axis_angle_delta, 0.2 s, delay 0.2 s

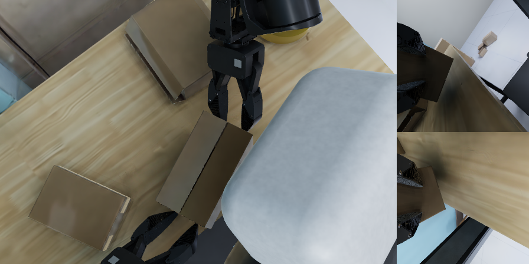R 230 -68 112, -58 46 -67, -82 -32 48, 42. L 156 111 109, 7 -88 -47, 82 32 -48, 44. Camera 143 89 1048, 13 -11 -99, -64 -77 0

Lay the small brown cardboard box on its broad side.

right position: -0.5 0.6 3.8; rotation: 0.45 0.80 -0.38 18.1; gripper: 4.2
left position: -0.1 -0.4 4.2; rotation: -0.80 0.48 0.35 14.7; gripper: 4.2
